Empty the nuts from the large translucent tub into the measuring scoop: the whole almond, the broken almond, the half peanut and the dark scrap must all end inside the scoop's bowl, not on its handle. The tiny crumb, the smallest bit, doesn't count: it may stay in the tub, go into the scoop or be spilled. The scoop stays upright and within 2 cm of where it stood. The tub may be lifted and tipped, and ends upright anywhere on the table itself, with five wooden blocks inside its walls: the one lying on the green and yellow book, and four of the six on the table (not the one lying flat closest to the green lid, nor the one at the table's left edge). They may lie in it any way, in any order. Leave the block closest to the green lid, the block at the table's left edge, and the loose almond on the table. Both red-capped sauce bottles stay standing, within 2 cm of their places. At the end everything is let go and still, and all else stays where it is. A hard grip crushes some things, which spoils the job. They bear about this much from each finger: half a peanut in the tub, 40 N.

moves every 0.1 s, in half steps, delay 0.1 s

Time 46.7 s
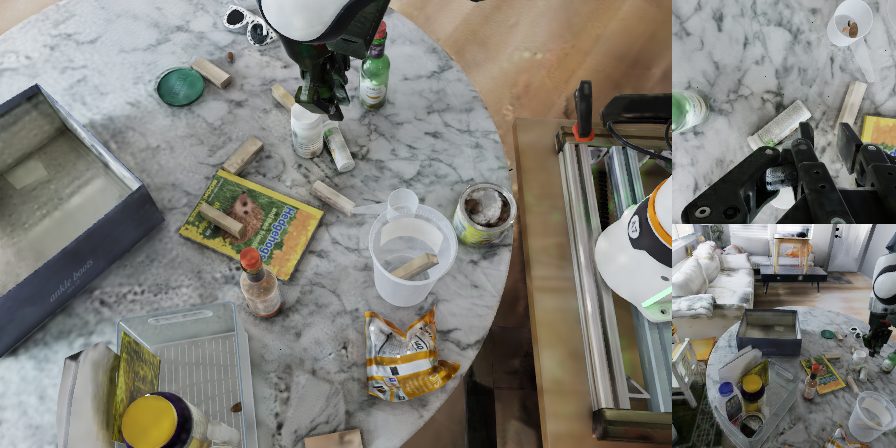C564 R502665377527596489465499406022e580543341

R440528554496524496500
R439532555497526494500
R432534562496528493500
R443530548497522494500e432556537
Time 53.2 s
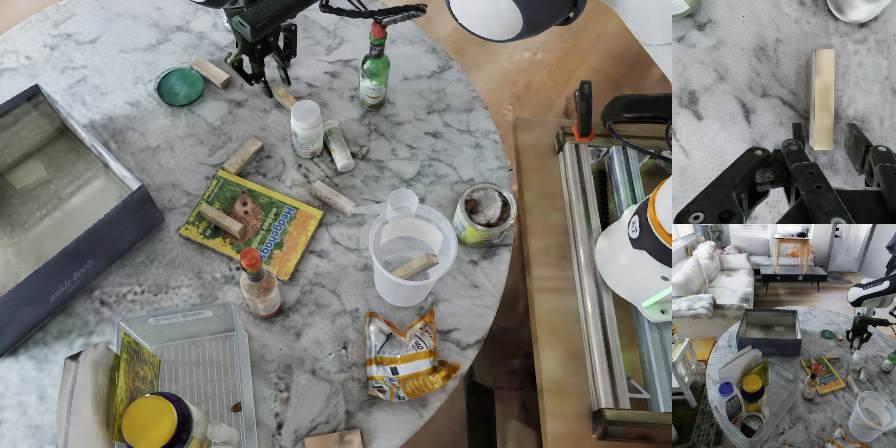C564 R476699414523594473424499435033e547586365

R499506501
hold
hold
hold
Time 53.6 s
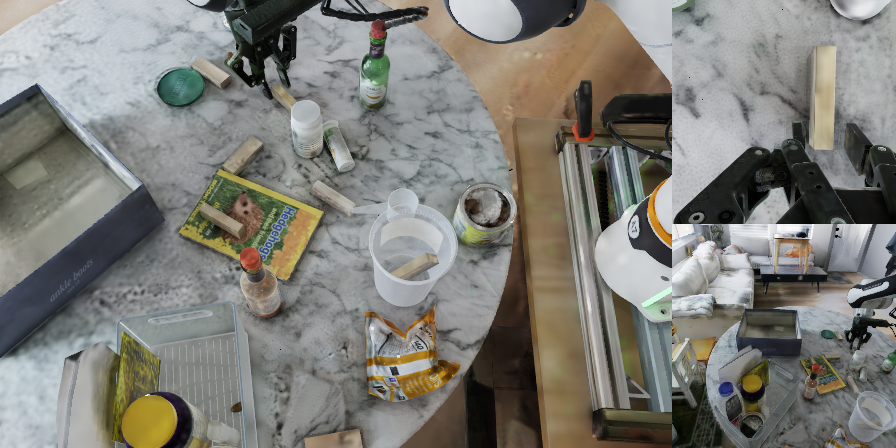C564 R476700414522594474425499434033e547586365

hold
hold
R501500501500500500467
R501500501500500500467
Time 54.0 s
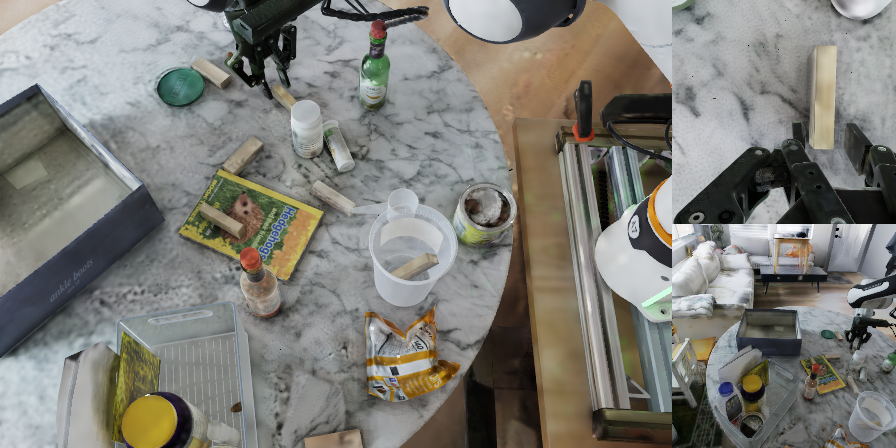C564 R476700414522594474425499434031e547586365

R501500501500500500470
R500500500500500500479
R501500499500500500485
R501500499500500500485
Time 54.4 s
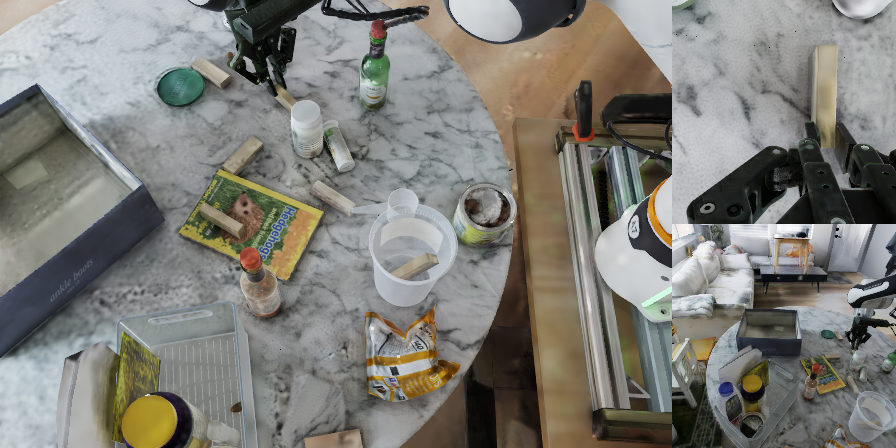C564 R476700414522594474425499434014e547585365

R501500499500500500485
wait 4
R499470501
R496440504
R507406501501500501490
R520378494503498503490
R548358478508498506490
R575348462511496509490
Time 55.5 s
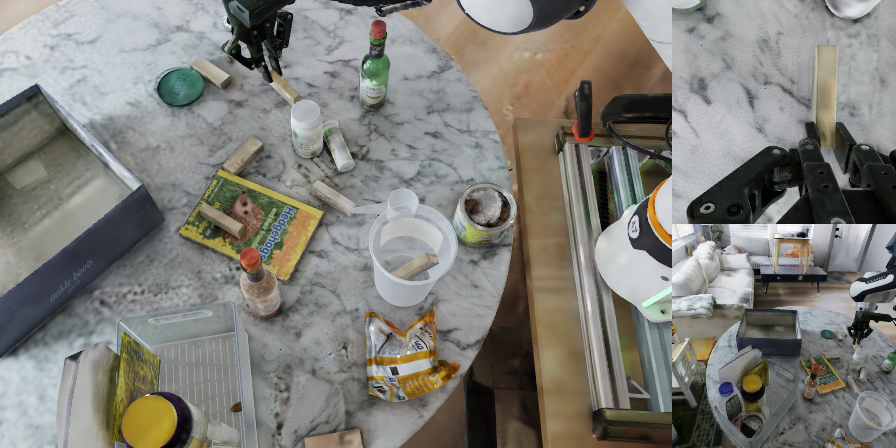C564 R474690416519595476425498434014e549580363

R571384464508496506490
R581392445511496509490
R588396435514494511490
R588410424517494511490
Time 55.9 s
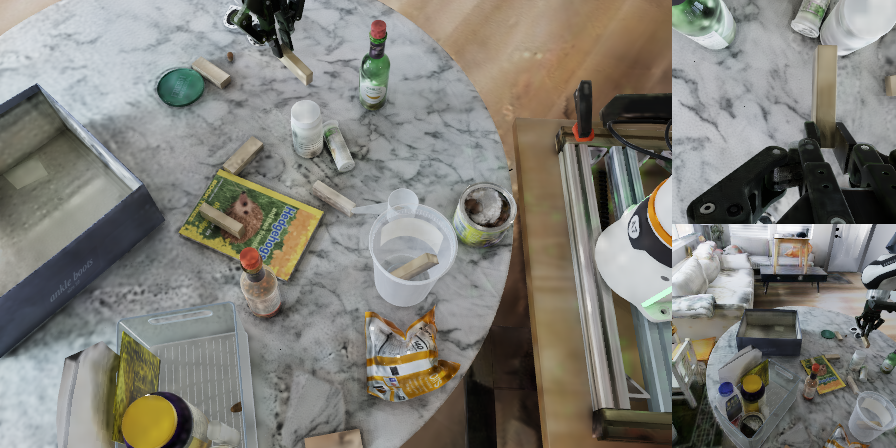C564 R481673412514597481426498433014e559562355

R584418414514496511490
R578428411514498511490
R561448431511500509490
R555458431514500509490
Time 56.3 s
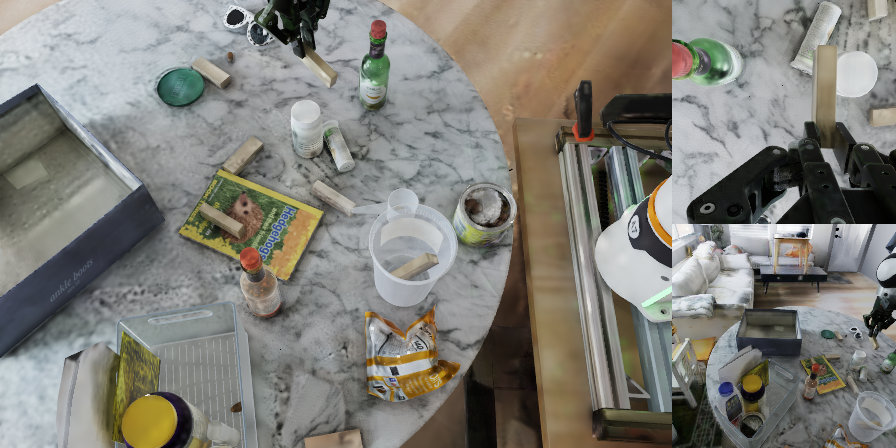C564 R491663401509599487429497430014e574548347

R553466428514502509490
R551468421516502510490
R541470434511502509490
R540470429513502510490
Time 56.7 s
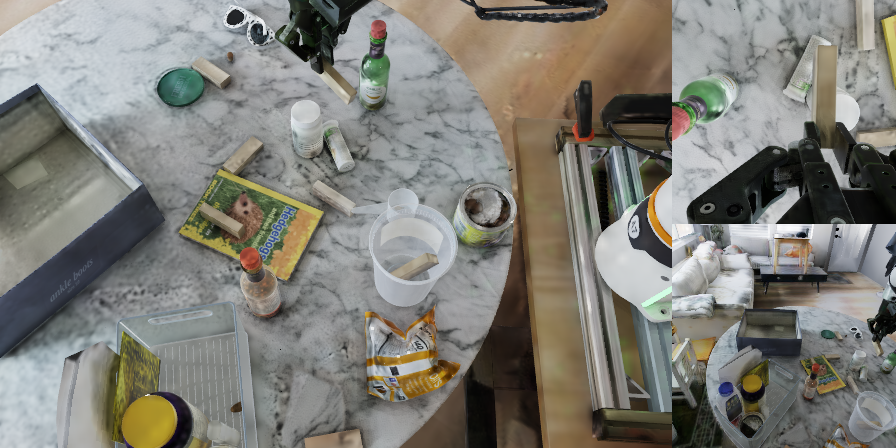C564 R497660390505600492430498429014e587541343

R538470425513502510490
R540472418516502510490
R531474432514502509490
R533472431513502510490
